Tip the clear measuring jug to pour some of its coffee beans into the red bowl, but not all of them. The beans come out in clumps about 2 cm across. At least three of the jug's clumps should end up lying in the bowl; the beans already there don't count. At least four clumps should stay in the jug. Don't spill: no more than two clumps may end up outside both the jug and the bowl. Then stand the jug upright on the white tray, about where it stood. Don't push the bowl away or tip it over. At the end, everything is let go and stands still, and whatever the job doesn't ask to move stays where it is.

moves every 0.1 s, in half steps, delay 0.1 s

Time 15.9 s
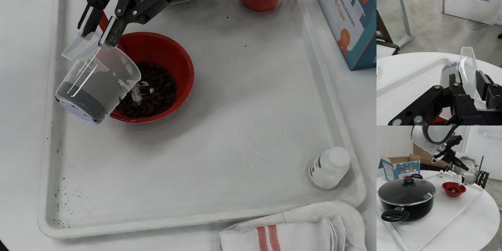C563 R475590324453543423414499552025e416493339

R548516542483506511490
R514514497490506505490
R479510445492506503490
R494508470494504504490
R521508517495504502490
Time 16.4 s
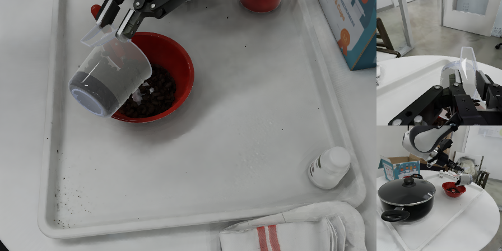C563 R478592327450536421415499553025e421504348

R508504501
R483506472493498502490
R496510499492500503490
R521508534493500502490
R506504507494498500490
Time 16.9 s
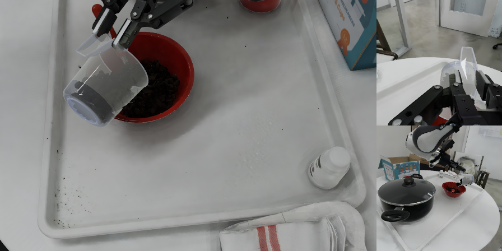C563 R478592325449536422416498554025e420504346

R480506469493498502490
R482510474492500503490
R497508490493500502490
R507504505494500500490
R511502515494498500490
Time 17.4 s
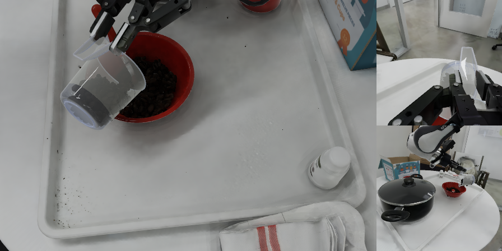C563 R477592324448535422416498555025e420504345

R510504513492498499490
R510504508492498499490
R507504503492500499490
R508504501492500499490
R506506502494500500490
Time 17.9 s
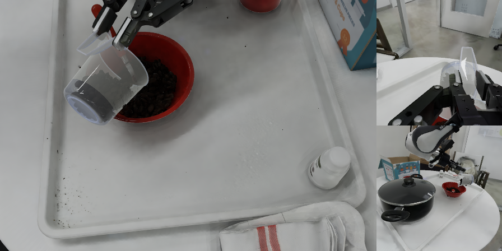C563 R478592326450535421415498553025e420504347

R503508503
R501510503
R500508500
hold
hold
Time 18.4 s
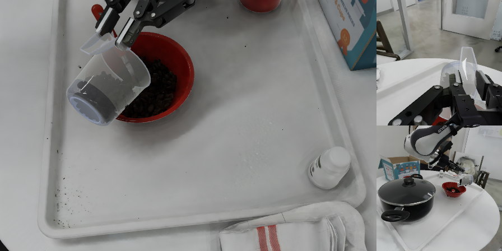C563 R479593326450533420415499553025e421506348

hold
R500496500
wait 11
R492498493508506495490
R484498485517514489490
R474500477527522480490
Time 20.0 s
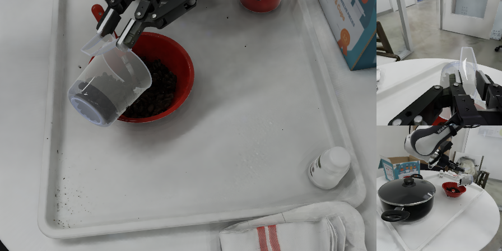C563 R479593326449534421416500554025e421506347

R467504468535528475490
R462500464540530468490
R458494464541530466490
R454488474538530463490
R450482481536530462490
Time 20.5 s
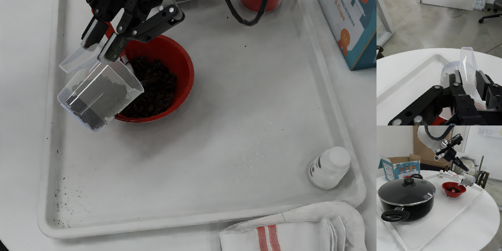C563 R474592320443555440427500569025e415496332

R449482489534530462490
R449484493530528460490
R456490492529528460490
R461494489527530457490
R475498486526530456490
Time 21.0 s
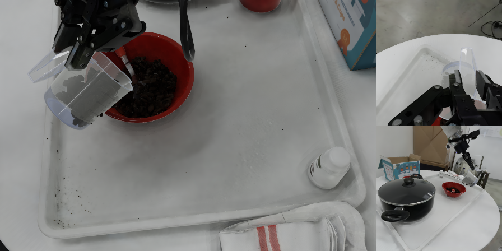C563 R468589316448577464442499582025e401481315

R486500482526530456490
R500502478524532456490
R511502476523532453490
R524504477521532452490
R533504476519532452490
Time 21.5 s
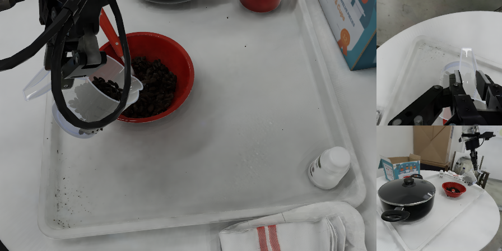C563 R467590311465592485459500591025e385473304

R541506477517532451490
R547506479515532450490
R550508481513532449490
R554510482509532448490
R555512485507532449490
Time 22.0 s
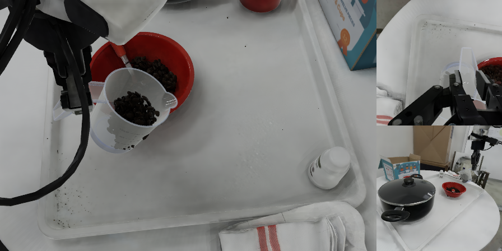C563 R473594306490600499479499598025e375472298

R554516487505532448490
R552524494505532448490
R549530500503532448490
R540548507504528452490
R534560513502524456490
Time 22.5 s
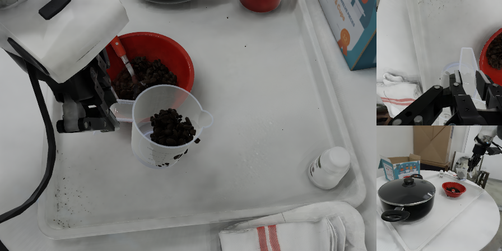C563 R481599303520598499499502600025e371473295

R531562519503520465490
R527556523504512474490
R528546522505506482490
R532536512503502486490
R534530507502502488490
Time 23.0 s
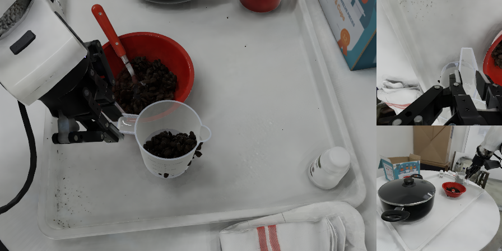C563 R481611306533594495510502599025e377477295

R532526506504500489490
R530522505504500489490
R529518507504498489490
R528518506504498491490
R527518508505498491490
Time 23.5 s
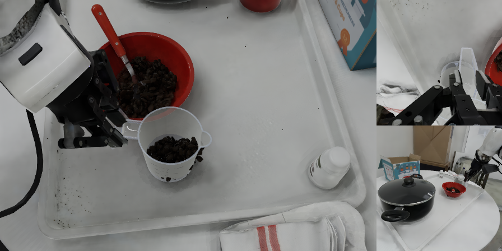C563 R481616307535593494511502599025e380480295

R526518510505498491490
R527512508505498491490
R527508508505498491490
R526504506505498491490
R526502506505498493490
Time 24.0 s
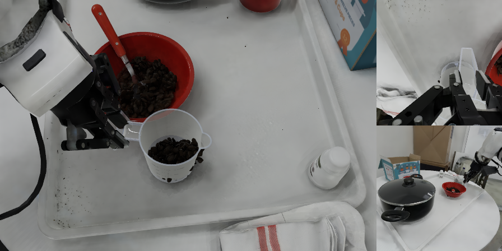C563 R481618307535593494512502599025e380482294

R524502505505498493490
R524502505505498493490
R522502504503498493490
R516502504
R508502501
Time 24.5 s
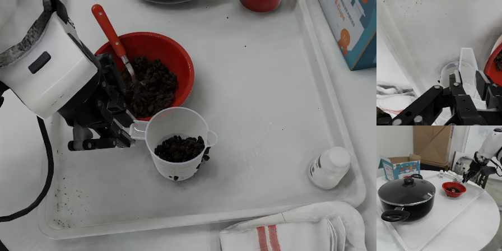C563 R483618308538592495511500599025e381483294

hold
hold
hold
hold
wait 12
R497498501499500502540
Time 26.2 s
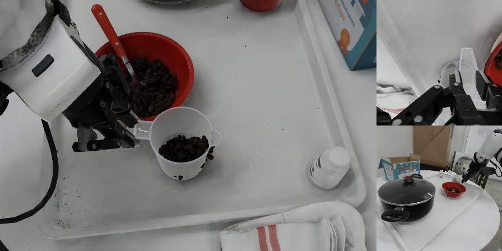C563 R485619308539592496511500599025e382484293

R497498501499500502540
R497496501499500502540
R496494500499500502531
R486472503499500502522
R476452506501500503513
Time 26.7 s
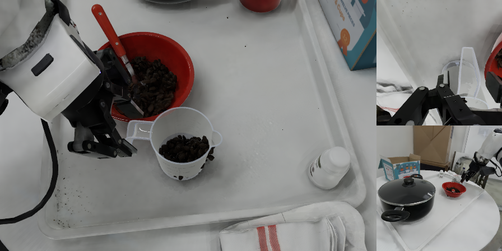C563 R485618307539592496511500599057e381483294

R461414506
R448384506
R439370502
R433370502
R442410501
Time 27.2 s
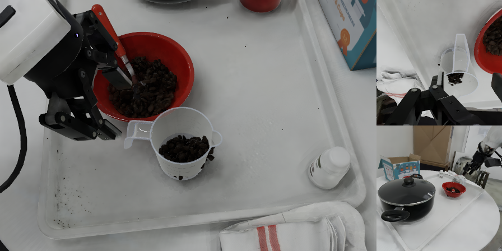C563 R482602309540592497512498599065e375472298

R454450502
R469482503
R481496505
R490500505
R496498500
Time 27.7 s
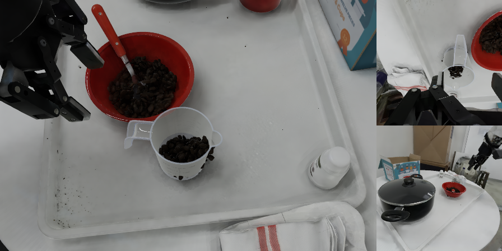C563 R475594309538592495512501599065e369461304

hold
R504498500
R506500502
R505502504
R503502503
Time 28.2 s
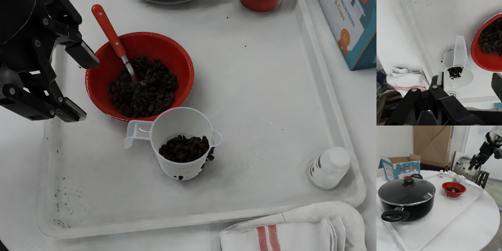C563 R475593308538592496511500599065e368461304

R504504501
R502504501
R502504501
R502504501
R503502499
hold
R503500497
R503500497
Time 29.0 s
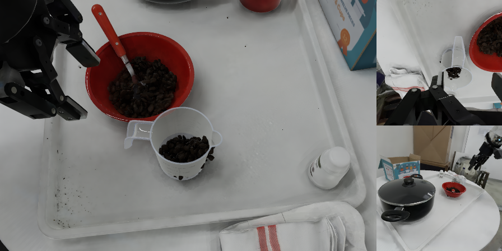C563 R475594309538592496511499599065e368462303

R503500497
R503500497
R503500497
R503500497
hold
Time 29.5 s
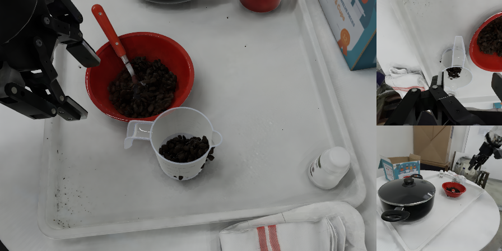C563 R475593309538592496511499599065e368462303

hold
hold
hold
hold
hold
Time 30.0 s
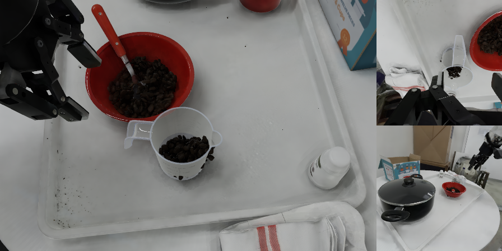C563 R475593309538592496511499599065e368462303

done
